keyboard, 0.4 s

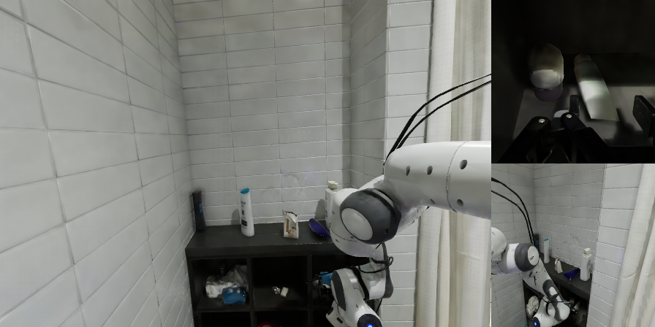R 341 696 802, 7 40 91, 100 1 -8, 58. Camera 740, -1 13 99, 100 7 0

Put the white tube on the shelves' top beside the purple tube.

> f9 w10 x1
